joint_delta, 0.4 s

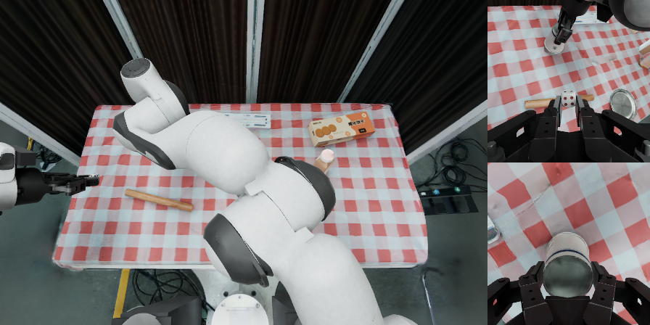R joints 31 50 7 -72 -7 122 114, 607 192 94, 0 0 -100, -87 49 0, 55. L joints -9 -34 37 -157 -25 133 15, 390 336 272, 36 -51 -79, -38 -85 37, 17. Camera 167 -45 893, 39 -1 -92, -2 -100 0

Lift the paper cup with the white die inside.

R500495500498502495499501 L500500500500500500500484
